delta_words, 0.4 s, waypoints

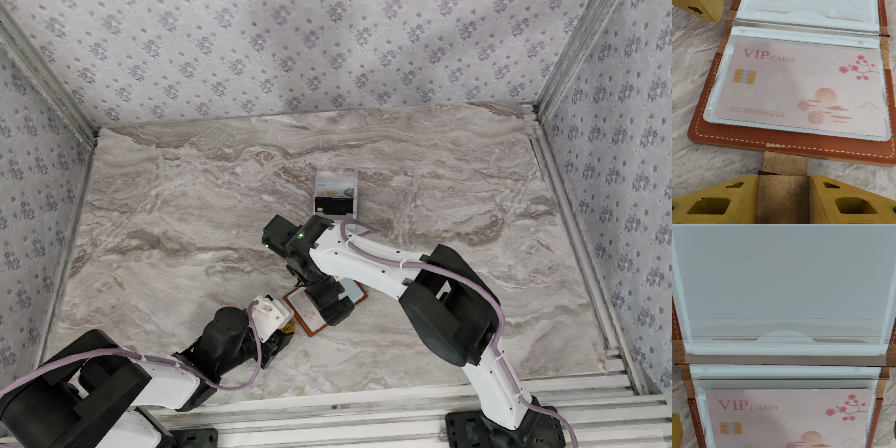R -47 876 305, 0 100 -1, 59 -1 -81, 92. L -119 899 254, 58 61 54, 68 0 -73, 20. Camera 913, -2 88 47, 100 2 0

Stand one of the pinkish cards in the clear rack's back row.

R right 3 down 13 near 1 tipright 1 open 1 L right 0 tipaway 0 close 3
